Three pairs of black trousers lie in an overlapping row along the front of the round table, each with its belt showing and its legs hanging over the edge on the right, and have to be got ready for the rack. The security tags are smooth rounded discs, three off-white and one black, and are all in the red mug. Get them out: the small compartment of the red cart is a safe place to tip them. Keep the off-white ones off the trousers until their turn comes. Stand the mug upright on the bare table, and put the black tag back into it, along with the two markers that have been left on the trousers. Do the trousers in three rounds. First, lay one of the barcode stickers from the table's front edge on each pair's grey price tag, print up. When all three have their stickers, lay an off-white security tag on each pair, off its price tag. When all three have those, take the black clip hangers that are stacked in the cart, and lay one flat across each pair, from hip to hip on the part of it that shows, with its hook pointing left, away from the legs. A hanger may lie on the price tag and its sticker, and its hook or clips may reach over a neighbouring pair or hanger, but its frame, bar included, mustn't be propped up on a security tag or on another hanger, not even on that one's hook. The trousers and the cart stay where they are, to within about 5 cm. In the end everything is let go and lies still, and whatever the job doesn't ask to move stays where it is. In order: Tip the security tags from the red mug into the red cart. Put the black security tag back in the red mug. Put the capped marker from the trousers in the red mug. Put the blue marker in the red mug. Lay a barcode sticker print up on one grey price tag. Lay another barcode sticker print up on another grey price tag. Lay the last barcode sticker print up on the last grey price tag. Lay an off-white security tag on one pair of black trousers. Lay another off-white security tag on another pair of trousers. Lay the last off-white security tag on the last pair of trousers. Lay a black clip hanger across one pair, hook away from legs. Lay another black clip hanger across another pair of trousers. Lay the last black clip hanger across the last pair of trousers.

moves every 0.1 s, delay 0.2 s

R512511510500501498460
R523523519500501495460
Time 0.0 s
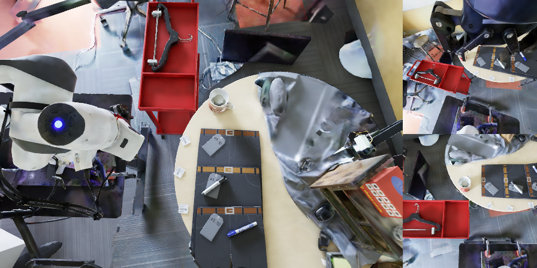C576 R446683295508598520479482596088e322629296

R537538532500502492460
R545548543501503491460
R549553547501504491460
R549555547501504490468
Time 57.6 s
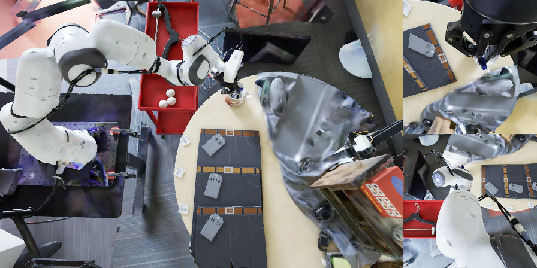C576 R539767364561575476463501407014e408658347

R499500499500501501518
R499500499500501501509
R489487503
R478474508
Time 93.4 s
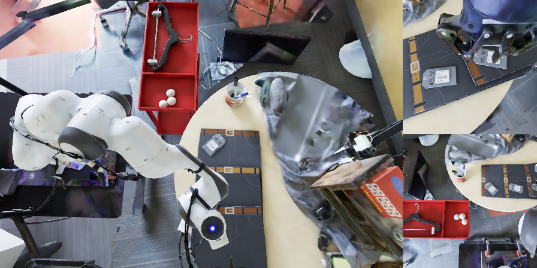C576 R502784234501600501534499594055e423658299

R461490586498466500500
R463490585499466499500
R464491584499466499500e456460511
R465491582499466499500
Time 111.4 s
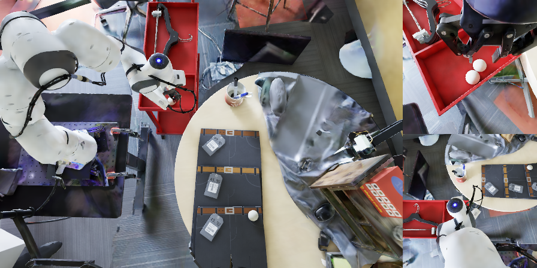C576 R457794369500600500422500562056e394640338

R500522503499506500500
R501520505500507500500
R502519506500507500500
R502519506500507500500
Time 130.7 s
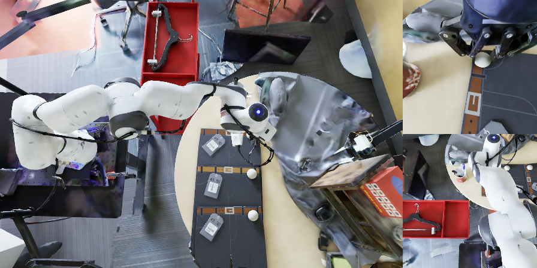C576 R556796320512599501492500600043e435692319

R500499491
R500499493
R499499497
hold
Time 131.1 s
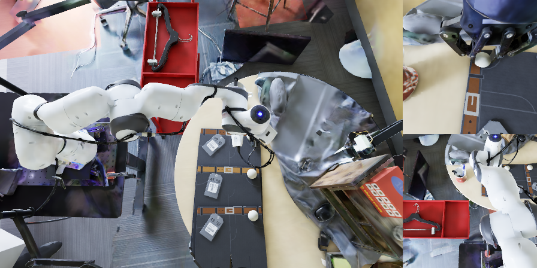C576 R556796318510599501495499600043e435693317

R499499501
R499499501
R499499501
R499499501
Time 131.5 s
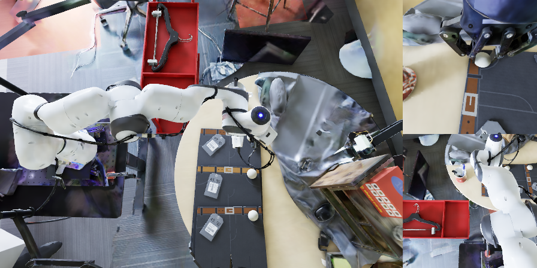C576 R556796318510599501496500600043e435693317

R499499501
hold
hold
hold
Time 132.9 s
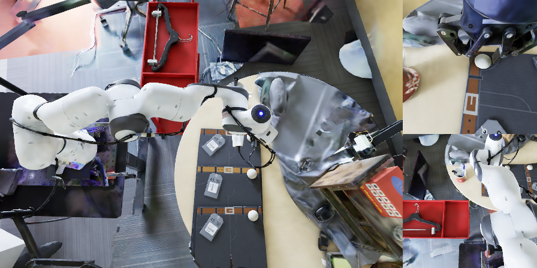C576 R556791319511599501495500600053e434686318

R413445516507484499500
R396454516508483501500
R380469512508483503500
R370484510506483504500
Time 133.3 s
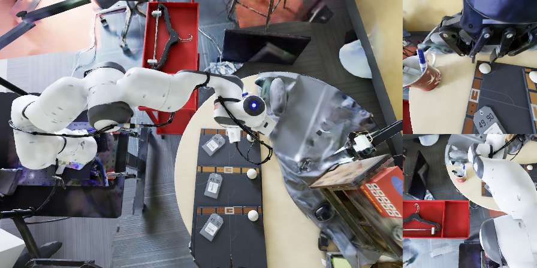C576 R547769325517598507479496598044e424663319

R369491510505483502500
R374491514504483499500
R385483520503483495500
R396478526502483492500
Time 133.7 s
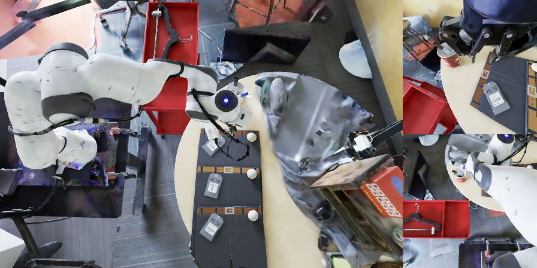C576 R516764331511598514463491592044e406641317

R402477530500483491500
R408485533497483490500
R412492536495483489500
R421503542493484490500
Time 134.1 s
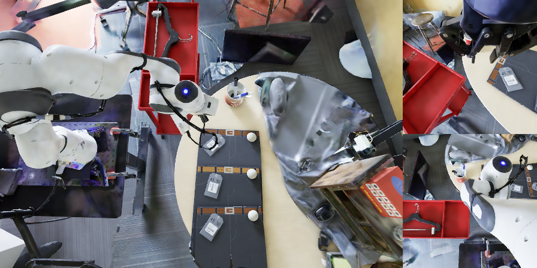C576 R488761342513598515446494584044e388629315

R428511547492485490500
R439519553491486491500
R449524558491487493500
R460529564492488495500
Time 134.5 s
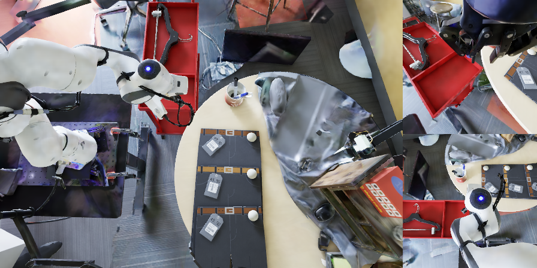C576 R465765358519598507431508572044e378625315

R471533569493489496500
R482537575494489498500
R492540580494489500500
R500540584495489502500
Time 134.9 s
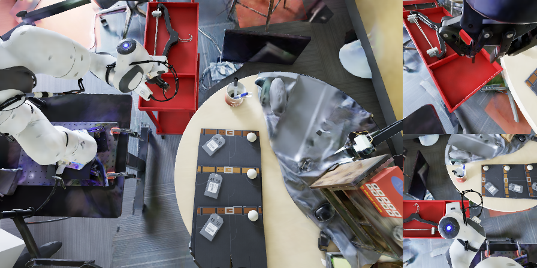C576 R450773377521598501422517560044e379628324

R505539586495489504500
R509535589498489506500
R511532592500488508500
R513528593503487510500e542550538
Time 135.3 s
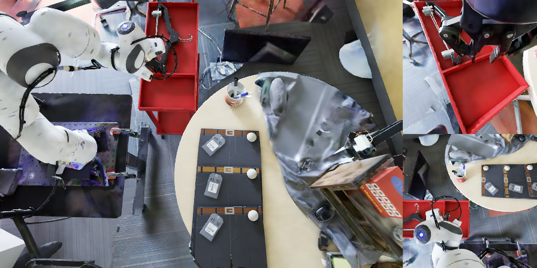C576 R446783401519598499414517549044e386636338

R516525594505486511500e545554533
R518522587506488511500
R519520580506489511500
R516516556505493508500
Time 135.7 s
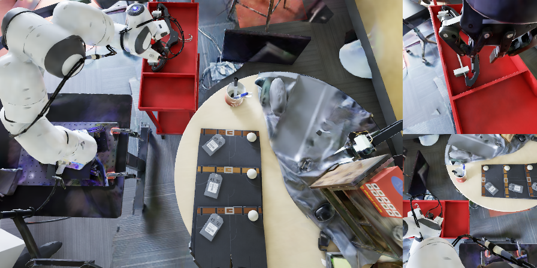C576 R447788428511599503407509536044e395648348

R512512535504496506500
R509508517502498504500
R507505508502499504500
R506502505501499503500
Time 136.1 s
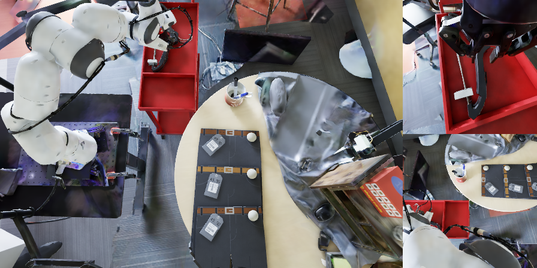C576 R450792440506600507405503531044e401657352

R505501504501500503500
R504501503
R502502503
R500502501
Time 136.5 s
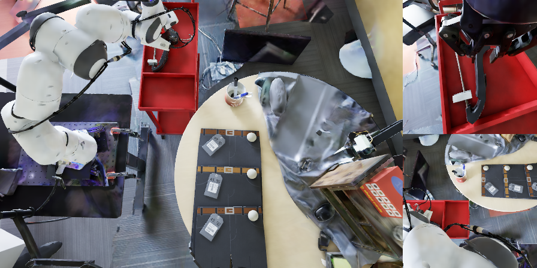C576 R451792441503600508405501531044e403658352

hold
hold
hold
hold
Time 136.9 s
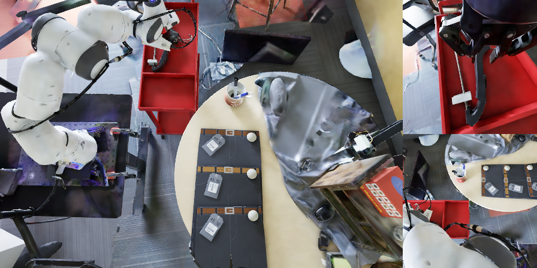C576 R451793442503600508405500531044e403659353

hold
R499504499
R498508498500499500500
R497511497
R497512497
R498511498
R500510499
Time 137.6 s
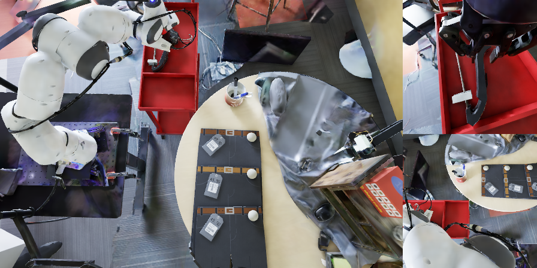C576 R450795441502600507405499530044e403660353

R501510501
R501511501502499498500
R502508502502499498500
R503506501502499498500
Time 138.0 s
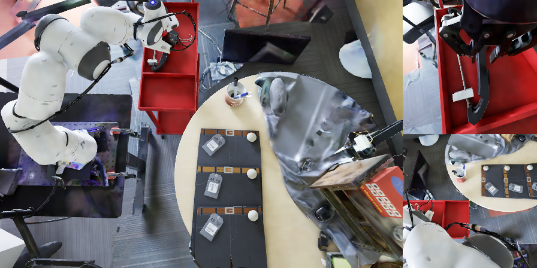C576 R449797440501600507405499530044e404661354

R503503501501499497500
R504502501501499497500
R504501501501499497500
R504501501501499497500
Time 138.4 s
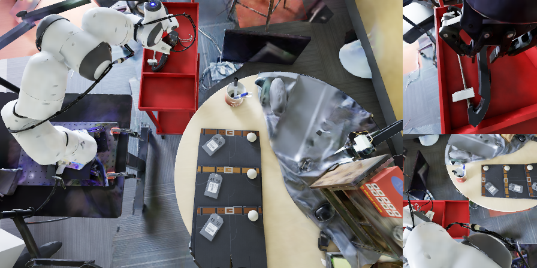C576 R449798440501600507405498530044e404662354

R503502500501499498460
R502502499500499498460
R501502498500500498460
R500501498500500499469
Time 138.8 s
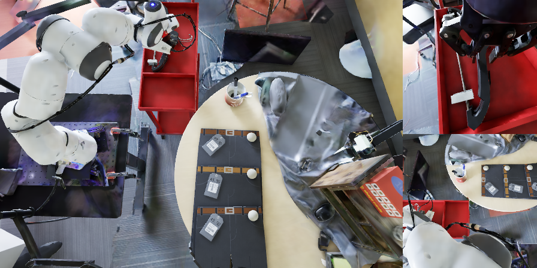C576 R450798441501600509404499529036e404662354

R499500498500500499476
R499500498500500499476
R499500498499500499476
R499500497
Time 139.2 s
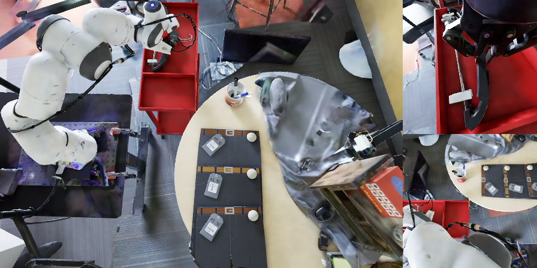C576 R450799441503600509404500529025e404662354

R499500497
R499500497
R499500497
R499500497
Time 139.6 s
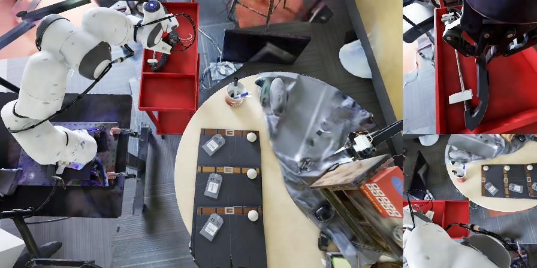C576 R450799441503600509404501528024e404662354

R499500497
R499500497
R499500498
R500500498
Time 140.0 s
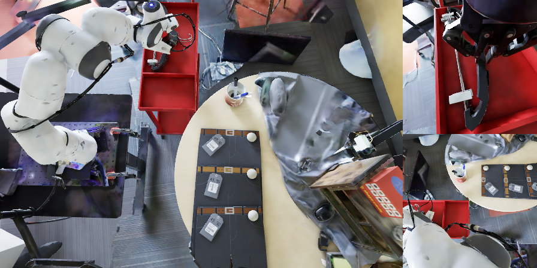C576 R450799441503600509404501529024e404662354

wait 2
R504486492500499501490
R508471486500497501490
R523466466499492502490
R535463451500487502490
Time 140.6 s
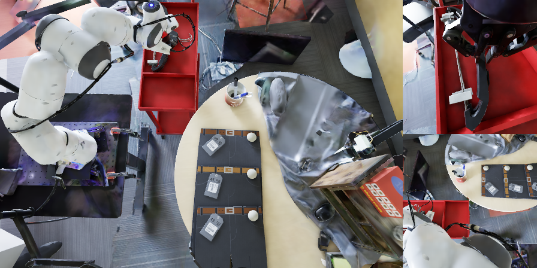C576 R450798439503600508404501529024e404660352

R542465439500482503490
R544468434501480504490
R541469434501477504490
R538469436502474504490
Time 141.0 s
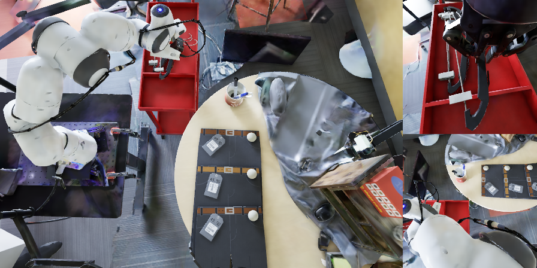C576 R461792424502600505402501518024e407655344

R536468438503471504490
R535467439503470503490
R536466439504468503490
R536466440504466503490
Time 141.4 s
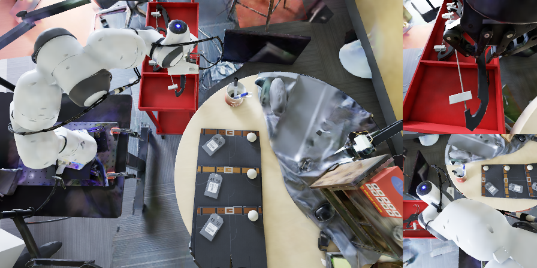C576 R476786397497600503400497490024e411649328

R538467440504465503490
R539469440505464503490
R542471441506463502490
R546473442506463502490
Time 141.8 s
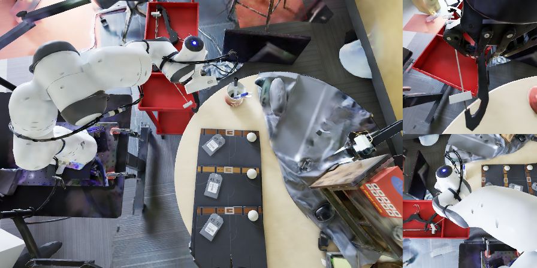C576 R486780374492600501409493459024e413646316

R552476443506464501490
R556479445507465501490
R560485448507468501490
R564491450508470501490
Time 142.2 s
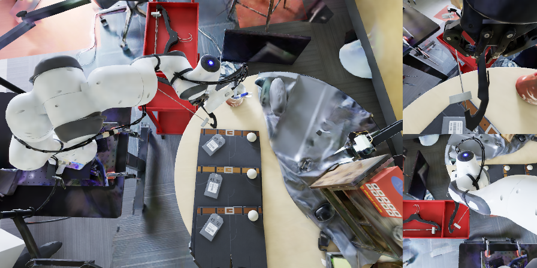C576 R497774350490599499429492430024e414646305

R569498453508474501490
R573502454508477500490
R572506459508481499490
R571508462507485499490
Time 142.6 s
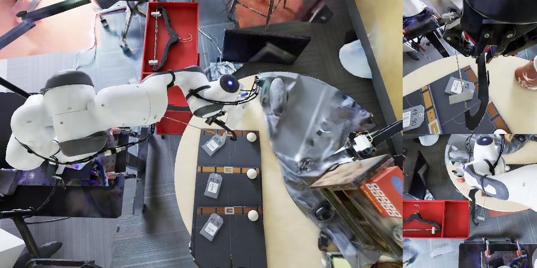C576 R512773330489599498450493414024e419652298

R567509467507488499490
R564509471506490498490
R563510473506492498490
R562510472506493498490
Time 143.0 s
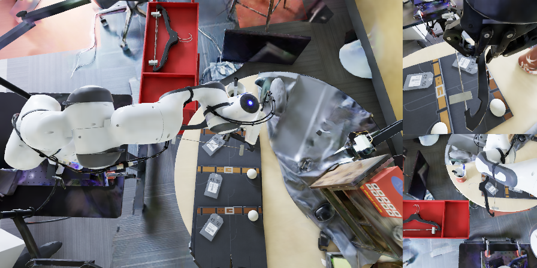C576 R527776316489599499461495408024e426664293

R556518476505495498490
R551526480505496498490
R538533490504497498490
R528537498504497498490
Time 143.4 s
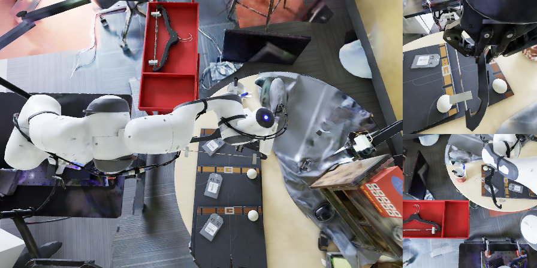C576 R539781307490599500466496406024e432677292

R520529502504498498490
R517519502504498498490
R517511501504498497490
R516506500504499497490e503525497
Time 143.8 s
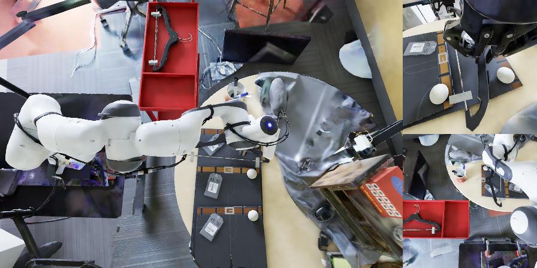C576 R542792306489599500467496406024e436688294

R515503500504499497490e502521496
R513500501505500497490
R511498501505501498490
R511497500505502498490
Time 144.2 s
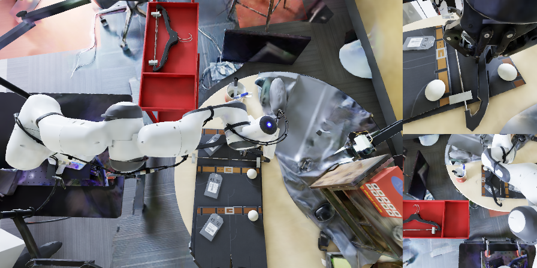C576 R543794306490599498469495405024e436692294

R511497501506502498490
R510497501506502499490
R509497500505502499490
R507497499503501499490
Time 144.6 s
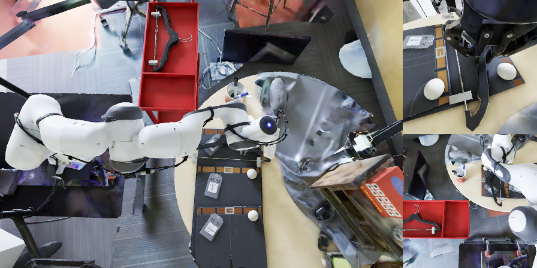C576 R544794306491600500469497405024e436693294

R505498500
R502498501
R500498502
R499499501
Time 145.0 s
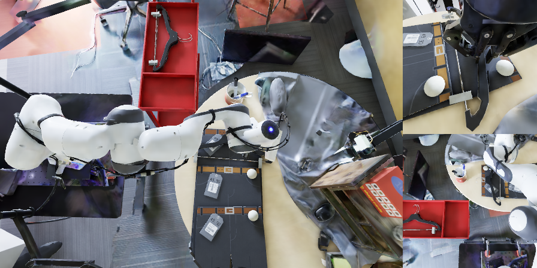C576 R546794306492600503467500406024e436695293

R499499501
hold
hold
hold
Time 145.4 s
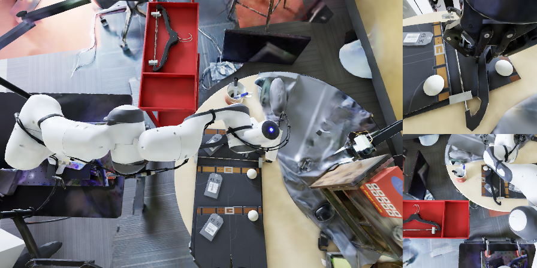C576 R546794306492600503468500405024e436696293

hold
hold
hold
hold
hold
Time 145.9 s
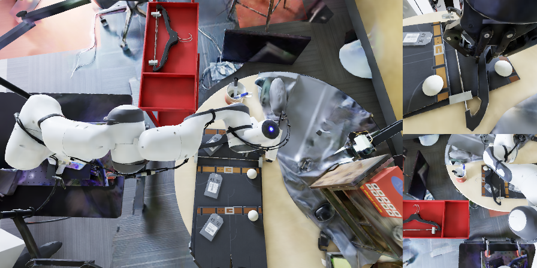C576 R546794306492600503468500405024e436696293

R499499499500500500514
R499499499500500500513
R499499499500500500513
R499498499500500500506
R497482501499501500507
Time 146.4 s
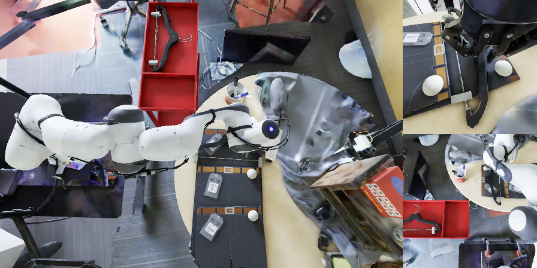C576 R546794306492600503468500405034e436695293

R495465503499502500507
R476455518497509501505
R457451531494516502500e480423489
R438456545492522503500e472411493
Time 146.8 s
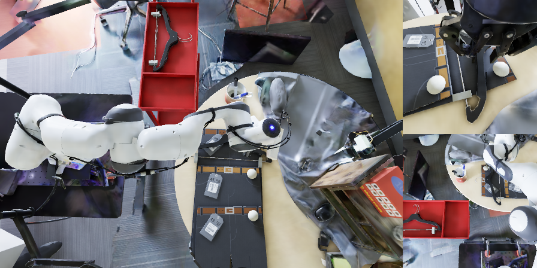C576 R547787307493600502466499406045e435689293

R428461552490525501500
R424469555489526498500
R423475556488527496500
R425482559488528494500
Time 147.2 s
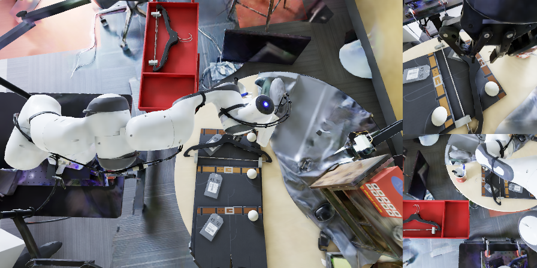C576 R532774323489599497445491417044e430670295

R428487562488529492500
R434493566489528489500
R439497568490528488500
R445502568492527486500
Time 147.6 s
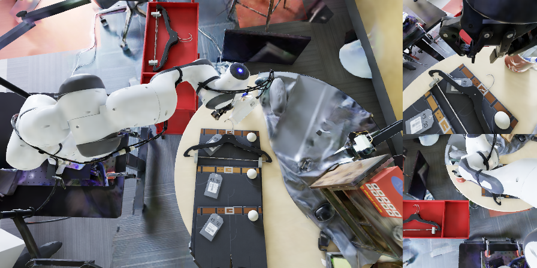C576 R512770343490599489424485437044e421655303

R450505569493526485500
R454510570496525485500
R457513572497524485500
R460516574500523486500
